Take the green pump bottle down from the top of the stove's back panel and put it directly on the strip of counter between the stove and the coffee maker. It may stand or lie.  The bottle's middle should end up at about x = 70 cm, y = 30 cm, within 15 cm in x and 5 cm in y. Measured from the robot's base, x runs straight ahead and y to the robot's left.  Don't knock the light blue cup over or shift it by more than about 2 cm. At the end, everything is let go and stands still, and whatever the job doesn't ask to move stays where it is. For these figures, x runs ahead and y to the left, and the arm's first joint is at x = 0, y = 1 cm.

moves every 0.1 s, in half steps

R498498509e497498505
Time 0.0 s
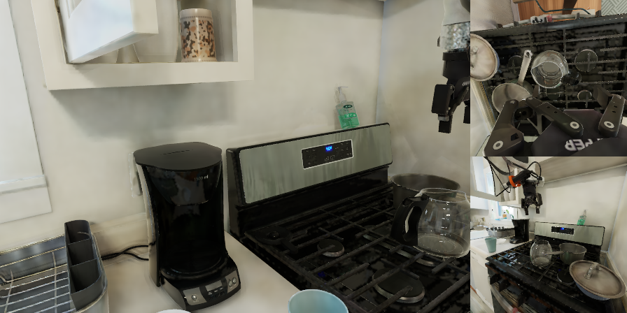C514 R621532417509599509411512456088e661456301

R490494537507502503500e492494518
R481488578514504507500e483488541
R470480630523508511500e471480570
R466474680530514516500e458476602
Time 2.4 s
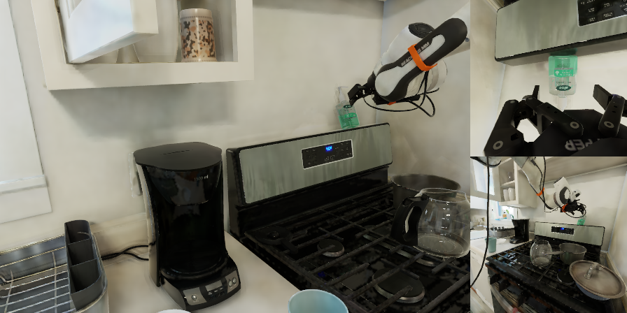C514 R614523532491557582401506486088e639468371

R503492514
R501496512
R500500508
R499502504
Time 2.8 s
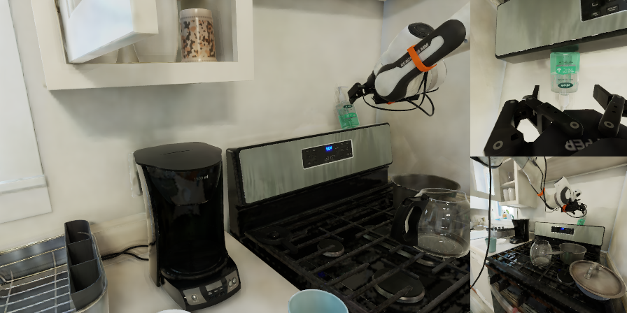C514 R614522534492556582401506486088e639469372

hold
hold
R499498496
R499498496
R499498496
R499500496
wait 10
R497510505500502498500
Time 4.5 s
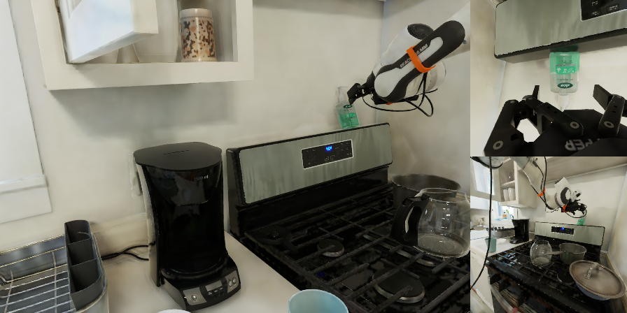C514 R614522534492556583401506486088e639469372

R493520514
R486538530499504496500
R482554545501504494500
R477562561501506494500
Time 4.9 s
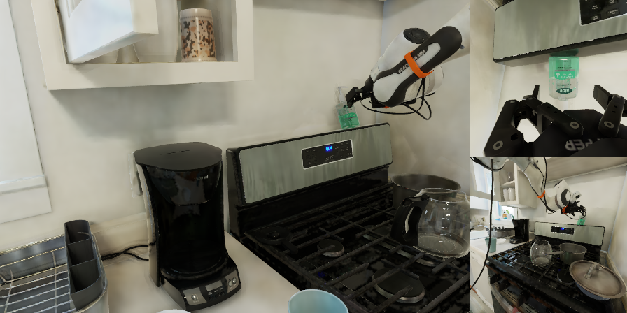C514 R613525535493557582401506487088e638470373

R476564573503504493500
R480544564503504493500
R486534565505502495500
R492526563505502495500
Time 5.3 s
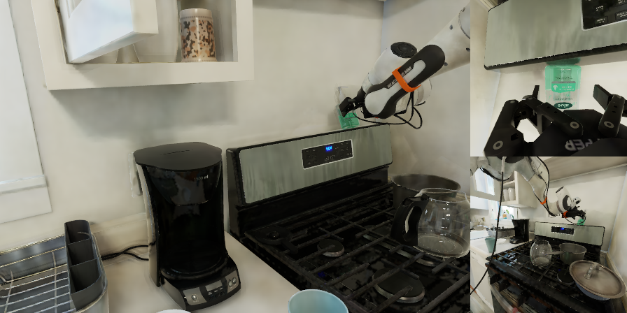C514 R611534541495557582401507488088e634477380

R494522561
R496518552
R497518550
R498518544
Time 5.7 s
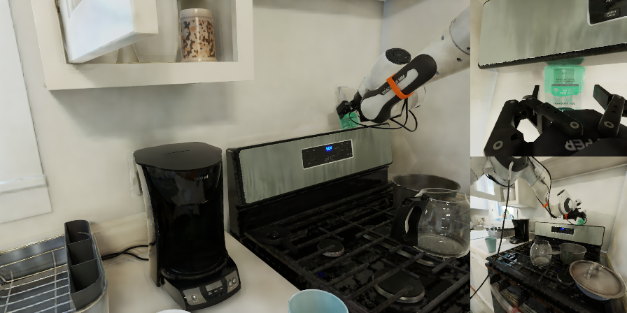C514 R610536546495556583401509489088e633482385

R499516541
R498516537
R497514531
R495516532
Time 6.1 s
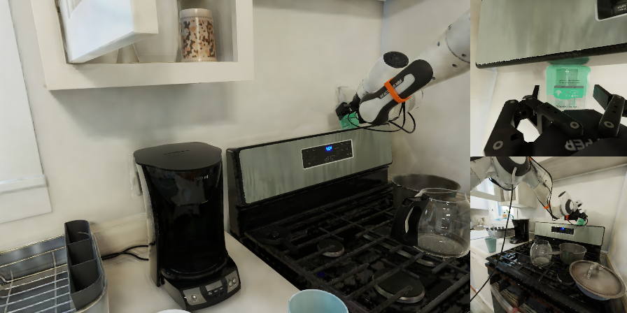C514 R610538549496555583401510489088e633486387

R493518530
R494516528
R493514524
R494512520
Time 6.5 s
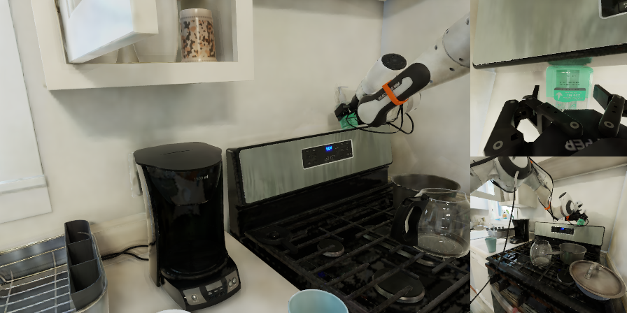C514 R610539551496555584401510489088e633488388

R496510517
R495508515
R495508513
R494506512
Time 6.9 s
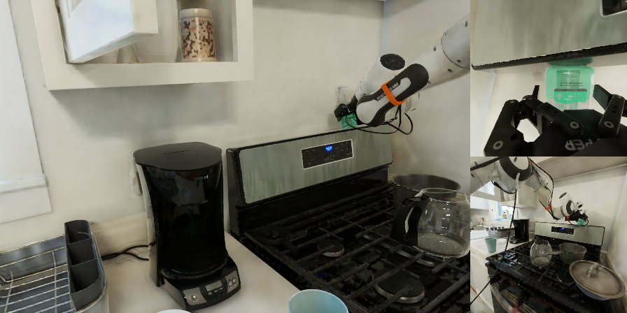C514 R610539552497556583401509490088e632489389

R496506509
R497504507
hold
hold
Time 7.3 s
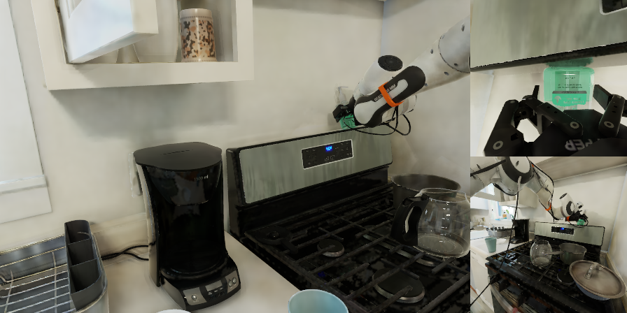C514 R609540554496556583401509490088e632491390

R502496498
R503498497
R501498496
R501500496
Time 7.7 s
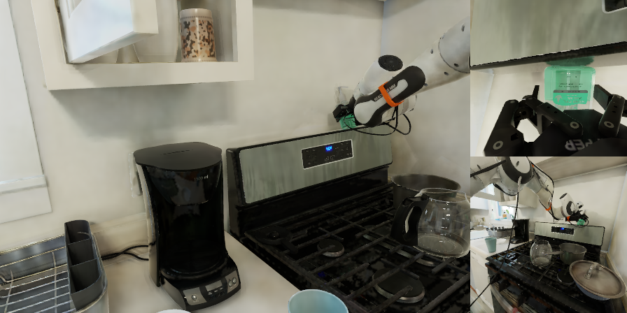C514 R609540554496556583401510489088e632491390

R501500496
R501500496
R501500496
R501500496
R501500496
R501500496
R501500496
R501500496
R501500496
R501500496
R501500496
R501500496498500500460
R501498496498500500460
R499498496498500500460
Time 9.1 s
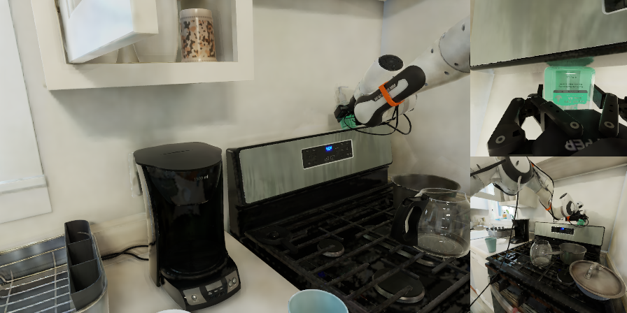C514 R610540553496556583401510489072e632490390

R500500498500500500460
R500502498500500500460
R498502500500500500460
R498502500500500500460
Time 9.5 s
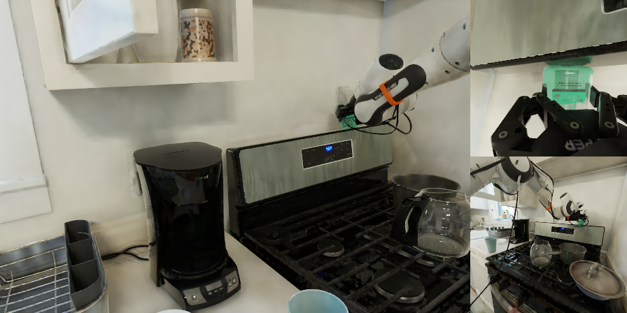C514 R610540553497556583401509489065e632490390

R498502500500500500460
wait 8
R498490490
R497478478
R491462453494498499490
R486446429491496498490
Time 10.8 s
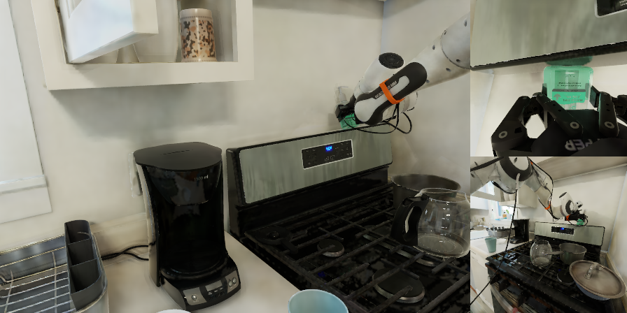C514 R608539551496557582401509489065e632487388

R481440410487492497490
R478438396483490496490
R481448398483490496490
R477460399483490496490
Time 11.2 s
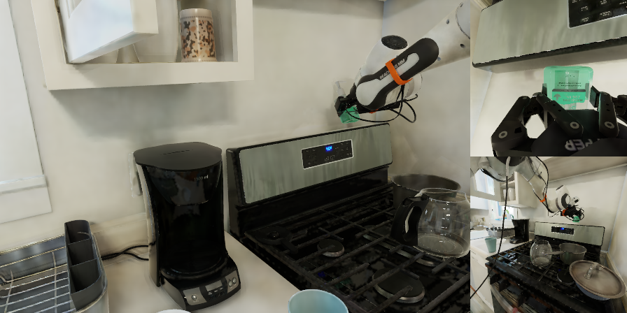C514 R604533541493563578402509484065e633478381

R471472400485490495490
R471482410485492495490
R465486412487492495490
R462488414487492495490
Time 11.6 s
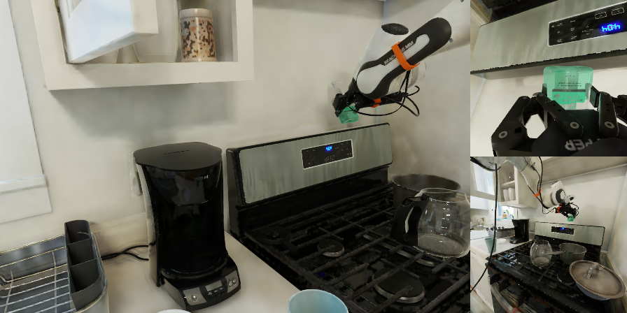C514 R598532527491570571403509479065e634470372

R466486422488494494490
R464488422490494494490
R462488423491494496490
R465488430491496496490
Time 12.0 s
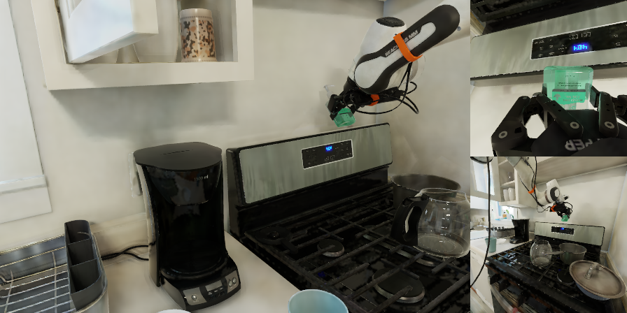C514 R589533514488576564404509472065e634465365

R463490430491498498490
R462488431493498497490
R463488437493500497490
R460490435493500497490
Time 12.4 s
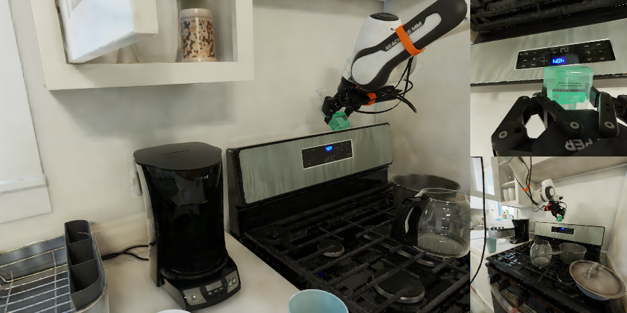C514 R580535503487580559406509467065e634462360

R458490434493500497490
R461490439494502499490
R459490440494502499490
R457492440494502499490
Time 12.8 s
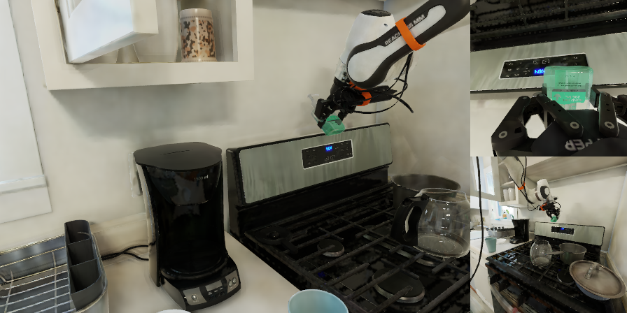C514 R572537492486584553407508464065e634461356

R461490445496502499490
R458492444496502499490
R456492442496502499490
R461492447496502499490
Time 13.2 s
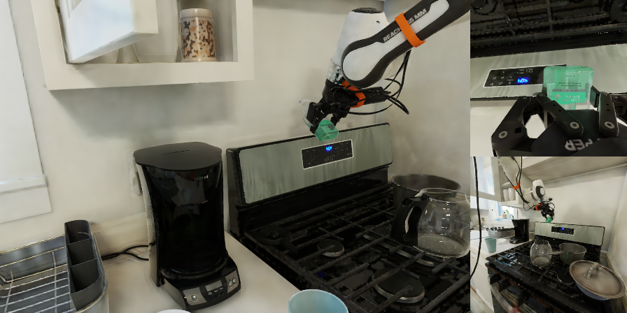C514 R563539482485586548408507460065e633459353

R459494446496502499490
R457494446495504497490
R460494450496504499490
R457496448496504499490
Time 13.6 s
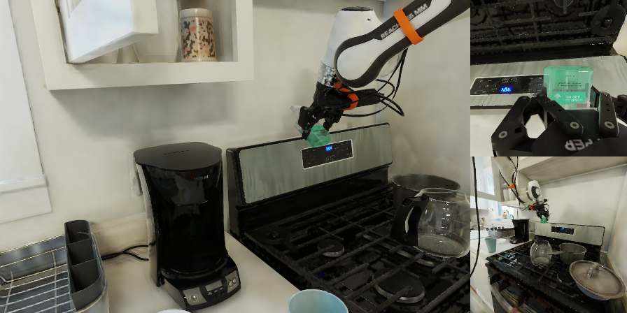C514 R556542472485589544410506458065e632459350

R455498449496504499490
R461498454496504499490
R458500452496504499490
R456502451496504501490
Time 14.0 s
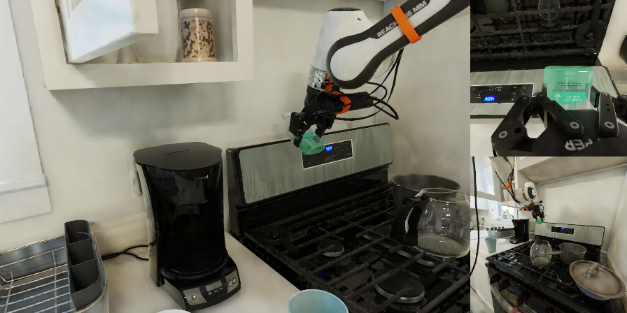C514 R547545461486591538411505455065e631458349

R459502454496504501490
R456506451496504501490
R455508449496504501490
R457508455496504501490
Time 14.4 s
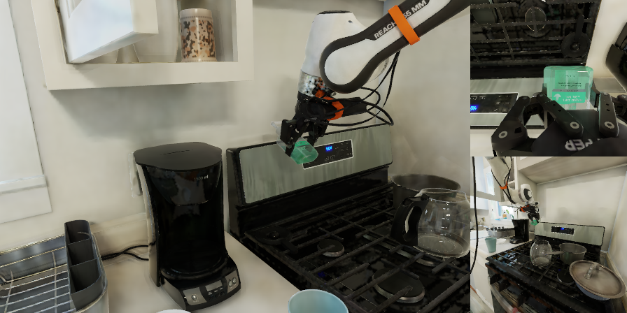C514 R539549451486593534412504452065e629458347

R456512453496504501490
R454518453496506501490
R456518459496506501490
R454526459497506503490
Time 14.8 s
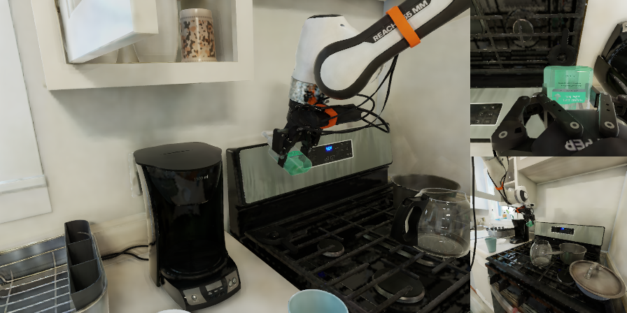C514 R533554440486594530413503450065e628459346

R452532462498506502490
R455534467498506502490
R454540468498506502490
R454544470501506504490
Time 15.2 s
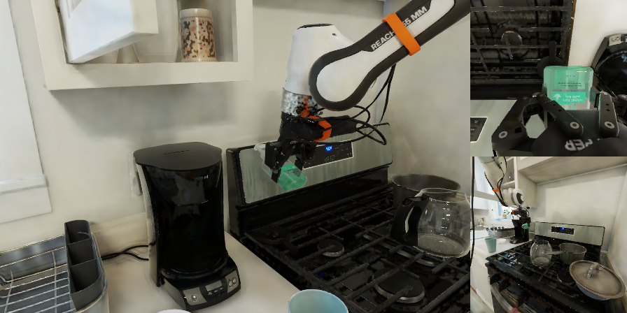C514 R528561430487596525414502449065e625459346

R455544475503506503490
R453550476503506505490
R451554476503506505490
R452552480504506507490
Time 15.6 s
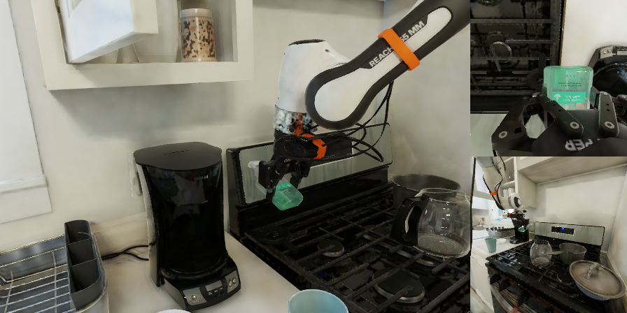C514 R524569421489597523415502448065e622461347

R451556483503506505490
R451560483503506505490
R452556486503506505490
R451564493501506504490
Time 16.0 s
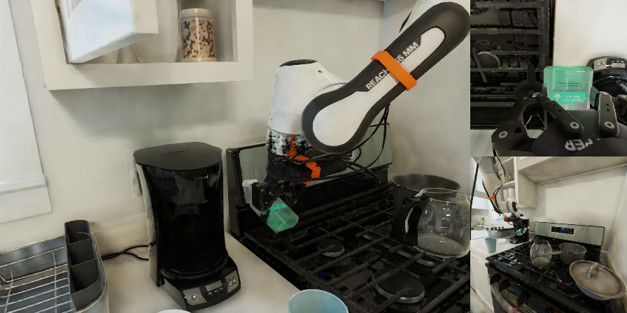C514 R520579414490597520415502447065e618463349

R450570497498506502490
R452568505497508503490
R450574522494508501490
R448574534492508500490
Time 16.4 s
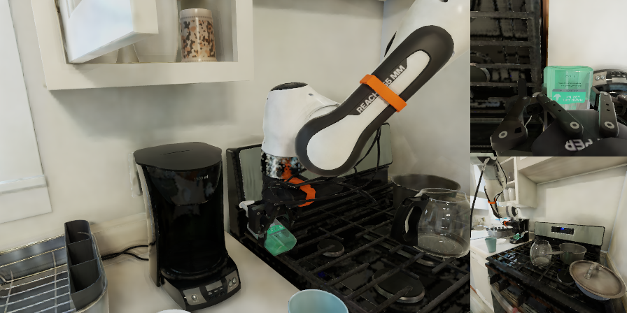C514 R518591409493598516415502447065e613467352

R448572543490508500490
R455554543492508500490
R461546544489506498490
R465534543489506496490
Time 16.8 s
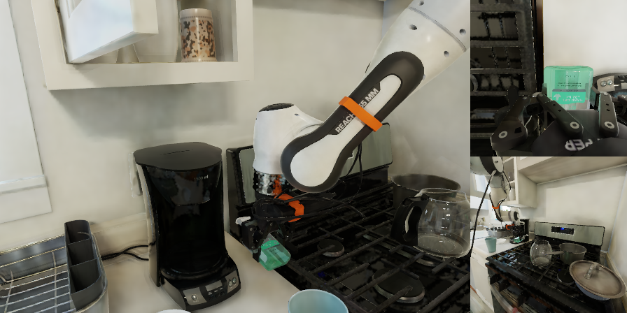C514 R515601411495599511414502448065e607473357

R466528541489504496490
R468524540489504498490
R470522538491504498490
R474516537494504499490
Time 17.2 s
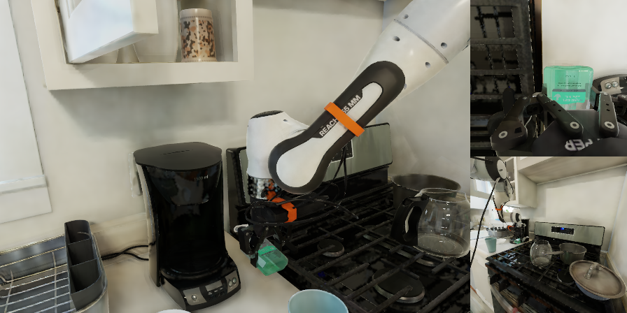C514 R514605412498600505414501448065e604478361

R473514535494504499490
R475512534494504499490
R475514534494504499490
R477512536494504499490
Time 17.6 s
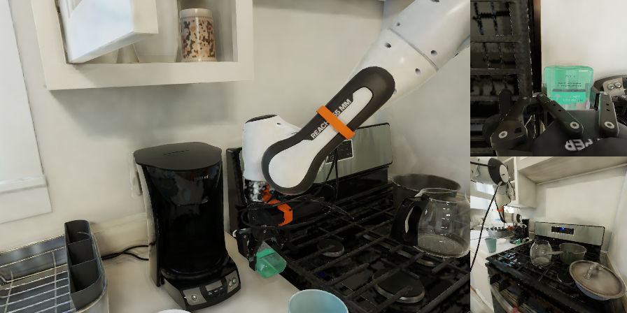C514 R513607412500600502415501448065e602480363

R477508534496504501490
R479504534
R480500531
R482498531
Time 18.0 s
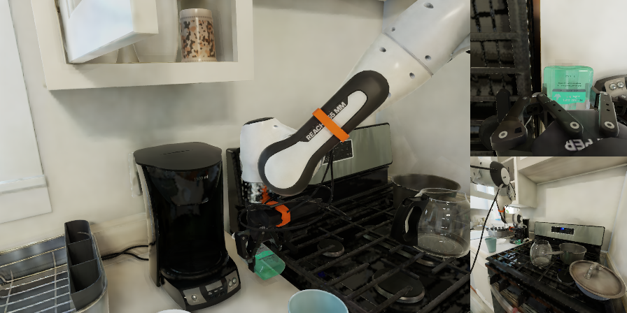C514 R512609413501600500415501448065e601482364

R482496529
R484496528
R486498522
R490498510
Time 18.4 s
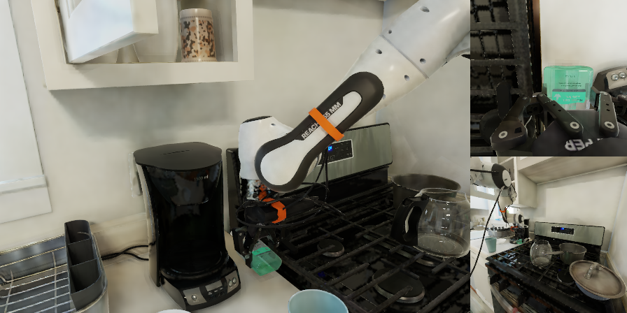C514 R511608417500600500414500449065e601484365

R495500503
hold
R501498496
R503498497
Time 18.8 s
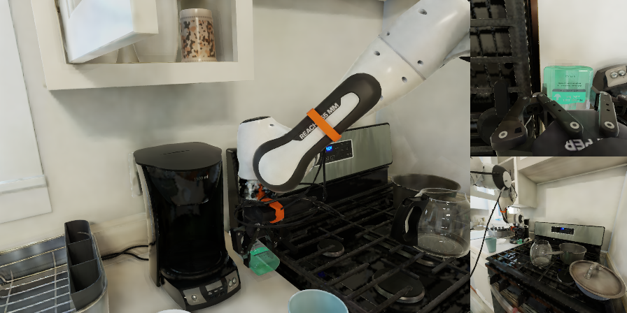C514 R510608417500600500414500449065e601485366

R503498497
R504498499
R504498499
R504498499
R504498499
R504498499
R504498499
R504498499
R504498499
R504498499
R504498499
R504498499
R504498499
R504504499498502498490
R504510499495502497490
R502512500495502497490
R498516502495500495490
R495522505493500495490
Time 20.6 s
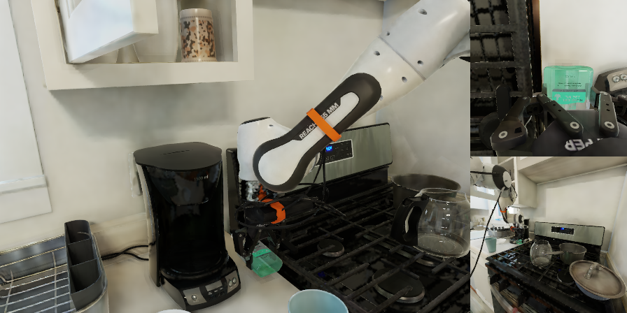C514 R512609416502600498413501450065e601485366

R491524506493500497490
R484528510493500497490
R482530512491500498490
R482530512491500498490
